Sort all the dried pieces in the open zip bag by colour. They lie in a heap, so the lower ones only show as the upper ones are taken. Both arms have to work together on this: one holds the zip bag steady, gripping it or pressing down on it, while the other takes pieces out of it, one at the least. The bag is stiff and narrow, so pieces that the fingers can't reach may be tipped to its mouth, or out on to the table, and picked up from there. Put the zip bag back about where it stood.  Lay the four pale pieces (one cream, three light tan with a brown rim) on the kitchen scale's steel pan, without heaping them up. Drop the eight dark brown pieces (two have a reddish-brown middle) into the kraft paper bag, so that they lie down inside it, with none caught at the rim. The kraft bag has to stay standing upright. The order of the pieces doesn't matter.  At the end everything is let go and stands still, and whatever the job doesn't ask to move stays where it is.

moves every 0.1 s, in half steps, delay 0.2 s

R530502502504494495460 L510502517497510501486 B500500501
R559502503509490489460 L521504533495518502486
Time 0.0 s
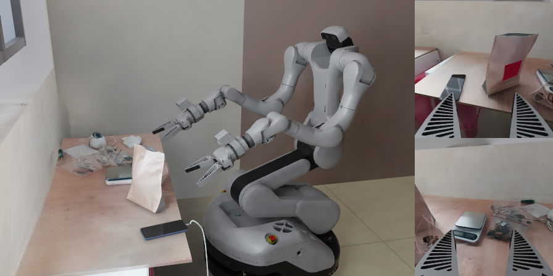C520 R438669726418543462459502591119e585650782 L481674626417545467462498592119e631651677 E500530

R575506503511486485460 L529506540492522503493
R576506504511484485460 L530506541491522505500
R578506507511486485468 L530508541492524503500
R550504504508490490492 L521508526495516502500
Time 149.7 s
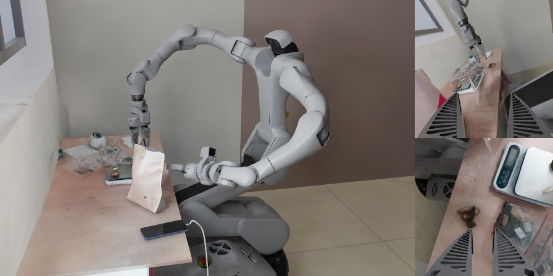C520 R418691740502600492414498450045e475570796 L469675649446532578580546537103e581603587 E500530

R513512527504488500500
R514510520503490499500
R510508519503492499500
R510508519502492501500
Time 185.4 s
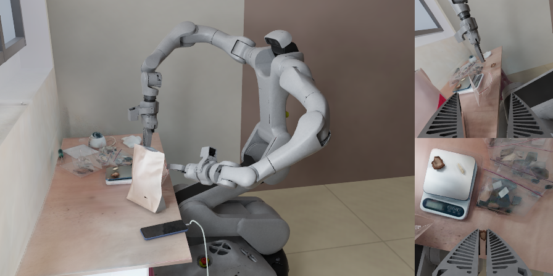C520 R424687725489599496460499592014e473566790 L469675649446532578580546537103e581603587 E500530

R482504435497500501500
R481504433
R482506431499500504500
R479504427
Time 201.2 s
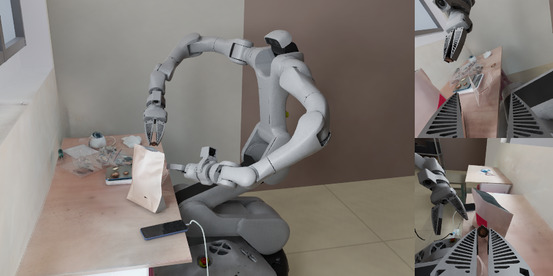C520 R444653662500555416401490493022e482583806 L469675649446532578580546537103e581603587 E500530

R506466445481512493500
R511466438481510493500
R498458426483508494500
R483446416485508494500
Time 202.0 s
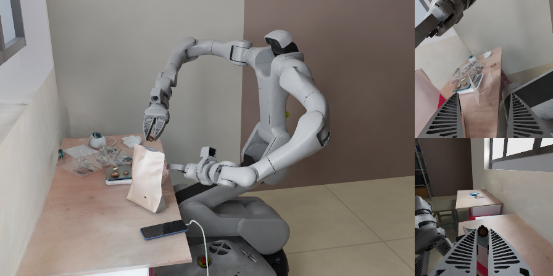C520 R443638638492535407400498508022e476587798 L469675649446532578580546537103e581603587 E500530

R499510502
R497504501
R497504501
hold
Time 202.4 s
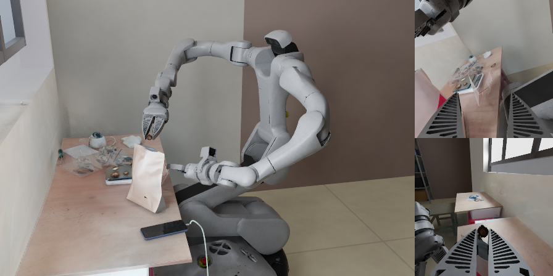C520 R442636635491534406400499509022e475588796 L469675649446532578580546537103e581603587 E500530

hold
hold
hold
R500498500500498500514
R500500500500498500509
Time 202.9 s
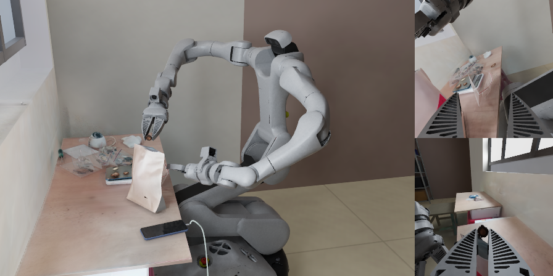C520 R442637635491534407400499509022e475588796 L469675649446532578580546537103e581603587 E500530

hold
hold
hold
hold
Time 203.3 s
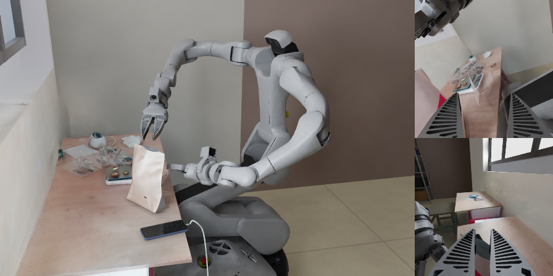C520 R442637635492534406400499509032e475588796 L469675649446532578580546537103e581603587 E500530

hold
hold
hold
hold
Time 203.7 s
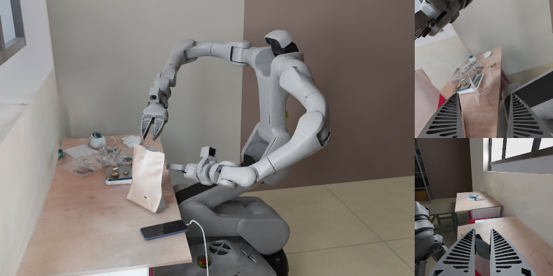C520 R442637635492534406400499508031e475588796 L469675649446532578580546537103e581603587 E500530

R500500528503502499500
R498500555505504498500
R495510573510508495500
R494516577513508494500
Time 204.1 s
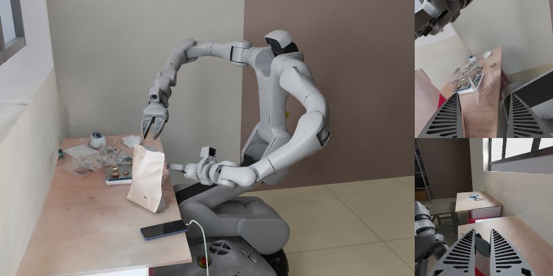C520 R442637638492535407400500509031e476588798 L469675649446532578580546537103e581603587 E500530

R496518578513510494500
R496510550508506497500
R497518546510508495500
R499532558516510491500
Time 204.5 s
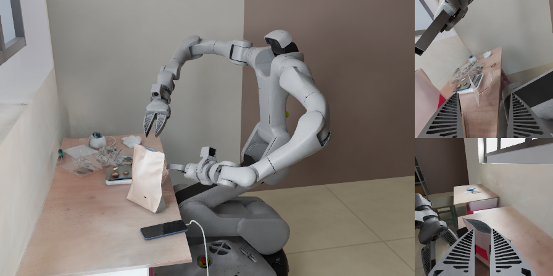C520 R442640651489543410401502514031e482586807 L469675649446532578580546537103e581603587 E500530

R499538570519514490500
R497522546511510494500
R500522545511508494500
R499534558516510491500
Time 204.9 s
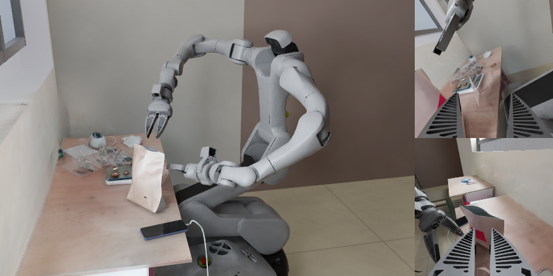C520 R442645662485552416402505520031e486585812 L469675649446532578580546537103e581603587 E500530

R499540568519514490500
R500522545511508494500
R501524543513508494500
R502534556518510492500
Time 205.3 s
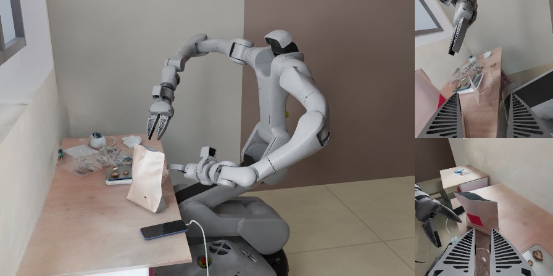C520 R442651672483560422404508527031e490584815 L469675649446532578580546537103e581603587 E500530

R501540569521512491500
R500524545511508494500
R499526542511510494500
R500536556516512491500
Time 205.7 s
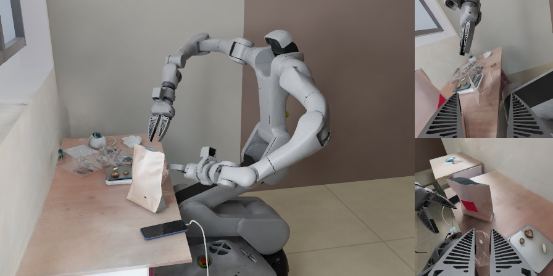C520 R441657682481569430406509534031e491583816 L469675649446532578580546537103e581603587 E500530

R500542566521512489500
R498542568521514489500
R496544567523514492500
R499542564521512491500
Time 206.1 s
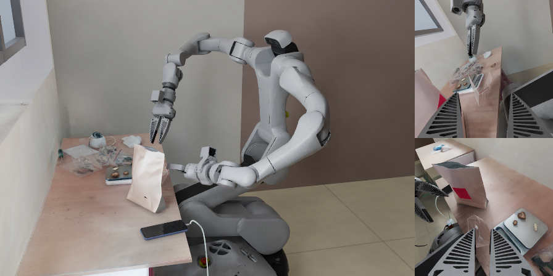C520 R441664693481578440410510542031e492583817 L469675649446532578580546537103e581603587 E500530

R500542562521512489500
R496544565521514489500
R496544561521512491500
R498544561521512491500
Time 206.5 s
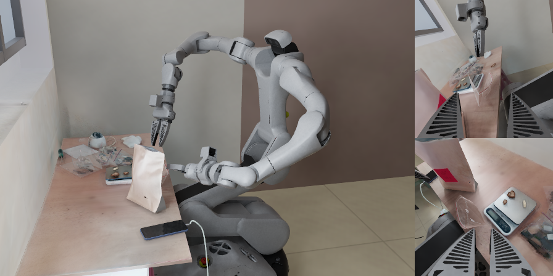C520 R441672705481587454415510552031e490582815 L469675649446532578580546537103e581603587 E500530

R498544566523512490500
R497542563521512489500
R498544561521512489500
R499546564521512489500
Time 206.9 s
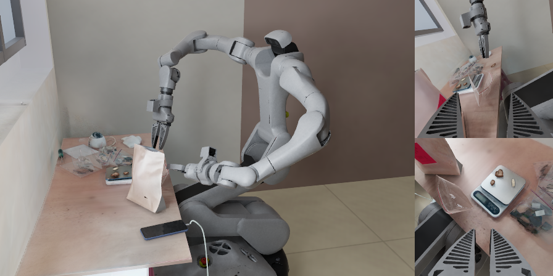C520 R439680717484593468421507560031e487580813 L469675649446532578580546537103e581603587 E500530

R500542560521510491500
R502528539513506494500
R503524531511506494500
R504524534511506494500
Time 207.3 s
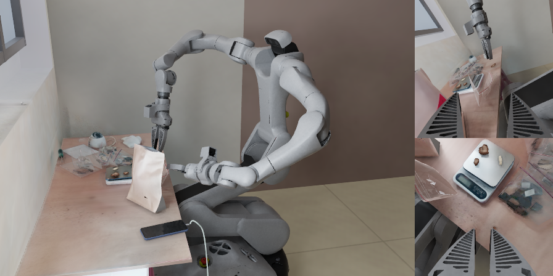C520 R438687728487597481426503567031e484579809 L469675649446532578580546537103e581603587 E500530

R502524533511506494500
R504520527508504495500
R503518525508504497500
R507514522508504497500
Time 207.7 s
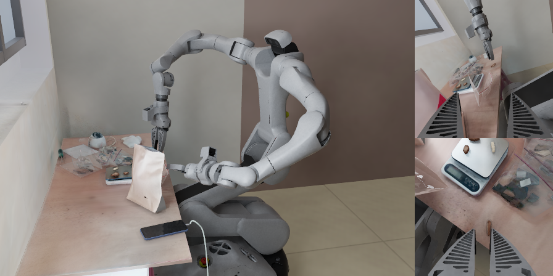C520 R438691733490599488429502570031e482579807 L469675649446532578580546537103e581603587 E500530

R506512517506502496500
R504512517506502496500
R505514519506502496500
R505514519505502498500
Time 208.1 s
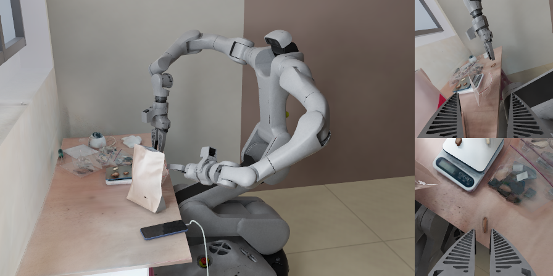C520 R437693736491599491430500572031e481579806 L469675649446532578580546537103e581603587 E500530

R506510513
R505506508
R505504504
R505504504
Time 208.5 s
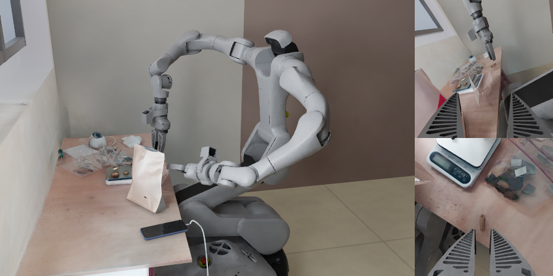C520 R438694738492599494431499572031e480579805 L469675649446532578580546537103e581603587 E500530

R504504506
R504504506
R503502503
hold
hold
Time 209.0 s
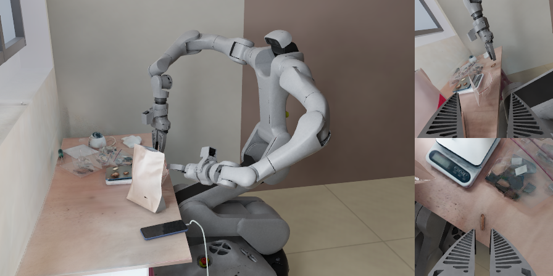C520 R438694738493600494431499572031e480579805 L469675649446532578580546537103e581603587 E500530

hold
R492512488500500500492
R484520481500500500492
R481522476
R484518481
R487518484
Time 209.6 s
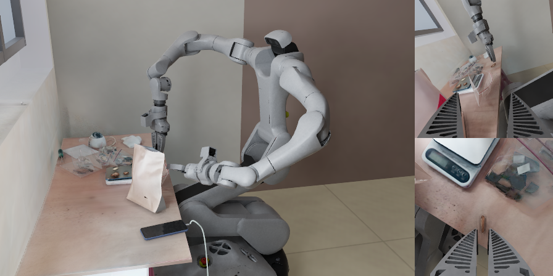C520 R437697737493600495431499573023e479580803 L469675649446532578580546537103e581603587 E500530

R490516488
R489512489
R491508490
R493508491
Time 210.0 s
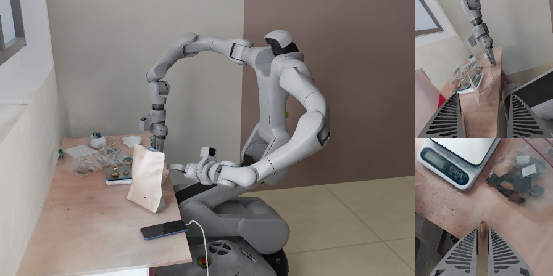C520 R436701735494600495431499573023e477581800 L469675649446532578580546537103e581603587 E500530

R494510493
R494508493
R496504494
R494500493
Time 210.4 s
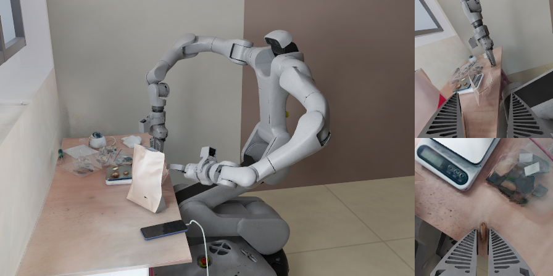C520 R435703735493600495431499573023e477582799 L469675649446532578580546537103e581603587 E500530

R493498495
R493498495
R495498496
R495498496
R496498494
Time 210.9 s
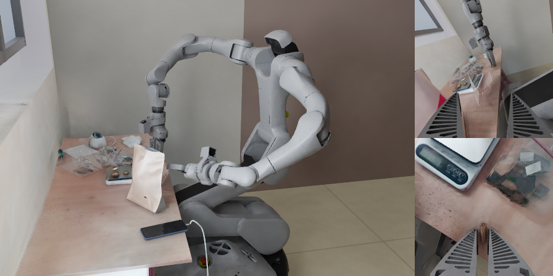C520 R435704735493600495431499572023e476582799 L469675649446532578580546537103e581603587 E500530

R498498495
hold
R498498499500500500478
R500498500500500500478
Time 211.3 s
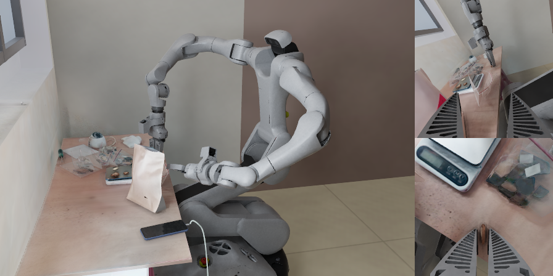C520 R435704735493600494431499572023e476582799 L469675649446532578580546537103e581603587 E500530

R500500500500500500494
R500500500500500500495
R500500500500500500495
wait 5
R496472500500500500507
R490446498
R476418484499500502500
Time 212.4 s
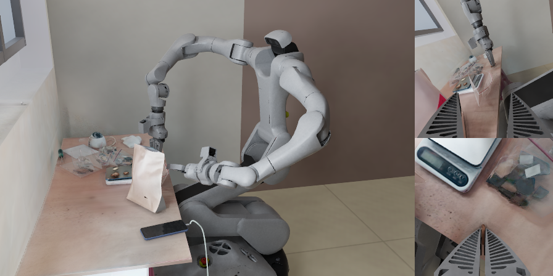C520 R435703734493600494431499572006e476581799 L469675649446532578580546537103e581603587 E500530

R462406470497502503500
R453436454496500505500
R454470446
R461490440497500503500
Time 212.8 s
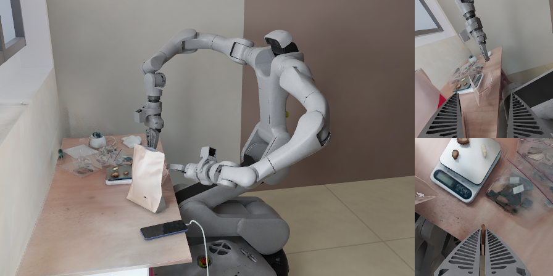C520 R429689730492599493431500573007e475576797 L469675649446532578580546537103e581603587 E500530

R480498462
R481502461
R470502445497500501500
R463502434
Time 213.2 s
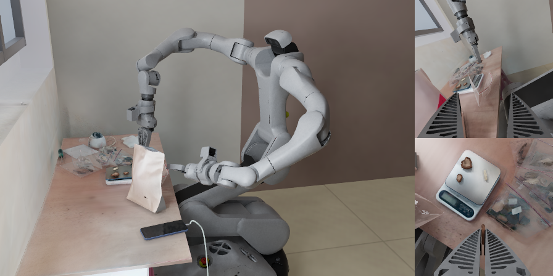C520 R422686721489599491431499573007e471575788 L469675649446532578580546537103e581603587 E500530

R479504460
R478506464499498502500
R469506454499498504500
R466506444497500503500
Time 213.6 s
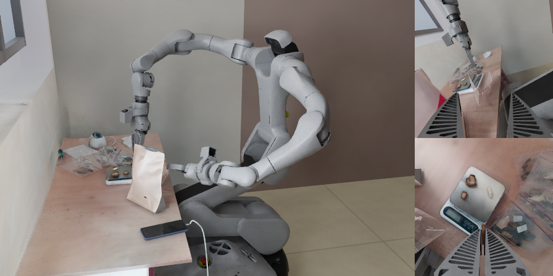C520 R415686711488599489432499573007e468576779 L469675649446532578580546537103e581603587 E500530

R480506462
R484516475
R483522476
R485524477
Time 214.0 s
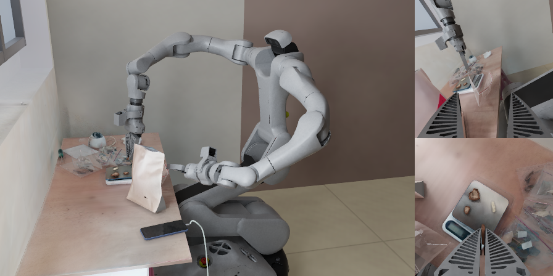C520 R410687702486598487432499573007e466578770 L469675649446532578580546537103e581603587 E500530

R493518484
R497518490
R498518495
R500518496
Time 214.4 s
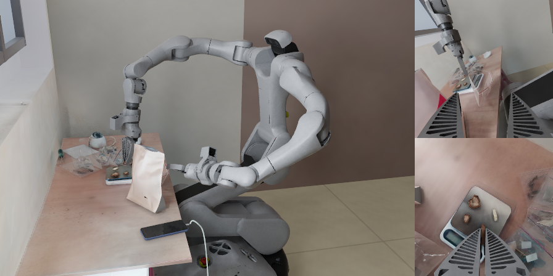C520 R406690698486598487432499573006e466581764 L469675649446532578580546537103e581603587 E500530

R500516496
R498514495
R495514496
R495514496
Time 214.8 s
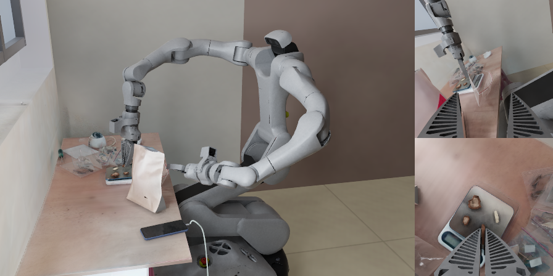C520 R406693698486598488431499573006e466583762 L469675649446532578580546537103e581603587 E500530

R499510497
R500504500e500496506
Re499494508
hold
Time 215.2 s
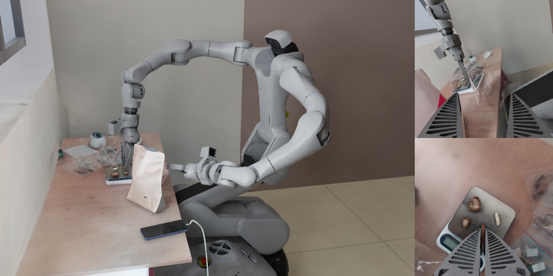C520 R405695697486598488431500573006e466584760 L469675649446532578580546537103e581603587 E500530

hold
hold
hold
hold
hold
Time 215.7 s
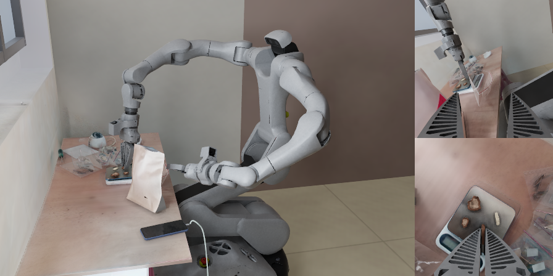C520 R405695697486598488431499573006e466584760 L469675649446532578580546537103e581603587 E500530

R500500500499500502528
R500500500499500502528
R499500504500500500518
hold
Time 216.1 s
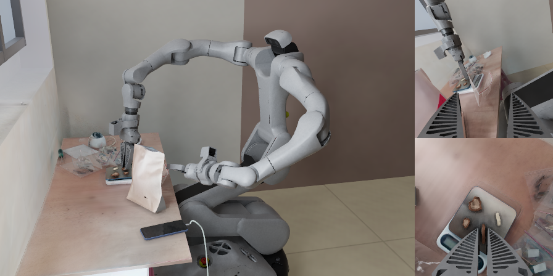C520 R406695696486598487431500573023e466583761 L469675649446532578580546537103e581603587 E500530

hold
R503504503
R501502503
R499498502
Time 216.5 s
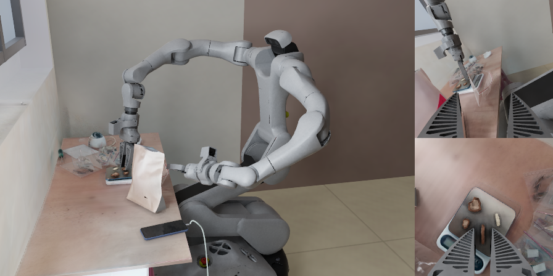C520 R405695696486598487431500573033e466583761 L469675649446532578580546537103e581603587 E500530

R499496502
hold
hold
hold
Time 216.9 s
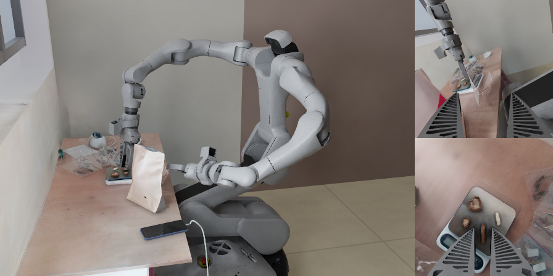C520 R405695697486598487431500573033e466583761 L469675649446532578580546537103e581603587 E500530

hold
R493498508
R485496516
R483496517
R486498514
R489500511
R492498510
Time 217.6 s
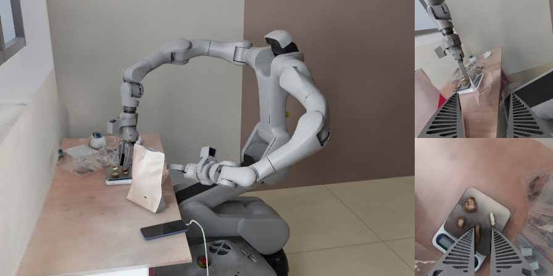C520 R403694699486598487431500573033e466583761 L469675649446532578580546537103e581603587 E500530

R493492508
R493484508
R497462507
R503444508
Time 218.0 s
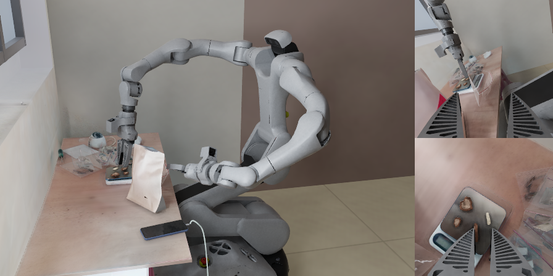C520 R402693701486598487431500572033e466582762 L469675649446532578580546537103e581603587 E500530

R520426521
R535414533
R534420534
R526432527
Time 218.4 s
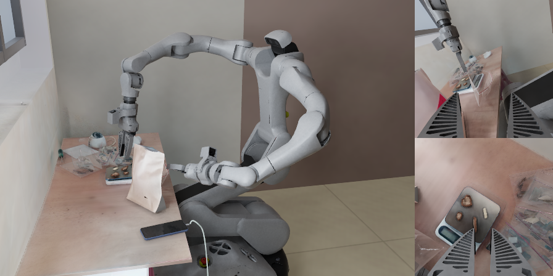C520 R404683705486598488431499573033e466576767 L469675649446532578580546537103e581603587 E500530

R514462514
R505486504e505482510
Re501490503
R500494489
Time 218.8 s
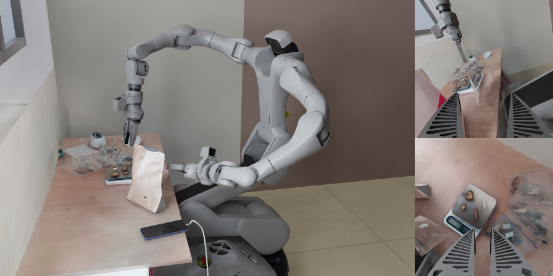C520 R408672710486598488431499573033e468569776 L469675649446532578580546537103e581603587 E500530

R501496487
R502498488
R502498490
R500498494
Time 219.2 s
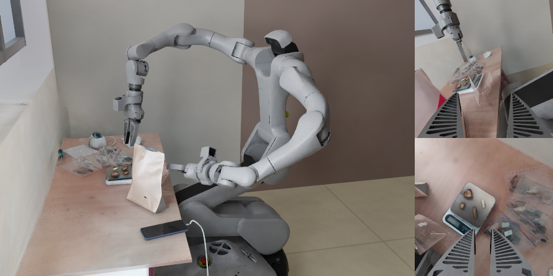C520 R409672711486598488431499573033e468568776 L469675649446532578580546537103e581603587 E500530

R500498496
hold
hold
hold
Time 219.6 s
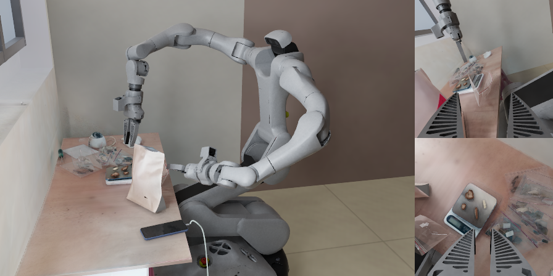C520 R409672710486598488431499573033e468568776 L469675649446532578580546537103e581603587 E500530

hold
hold
hold
hold
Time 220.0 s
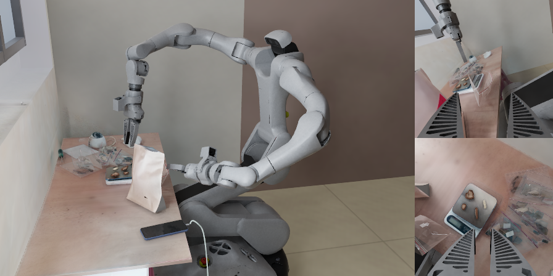C520 R409672710486598488431499573033e468568776 L469675649446532578580546537103e581603587 E500530

hold
hold
hold
hold
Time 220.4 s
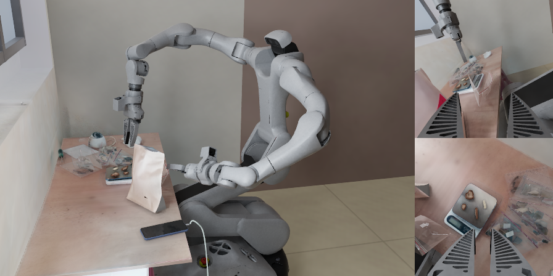C520 R409672710486598488431499573033e468568776 L469675649446532578580546537103e581603587 E500530

hold
hold
hold
hold
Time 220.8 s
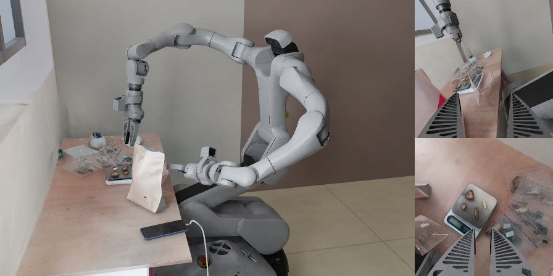C520 R409672710486598488431499573033e468568776 L469675649446532578580546537103e581603587 E500530

done
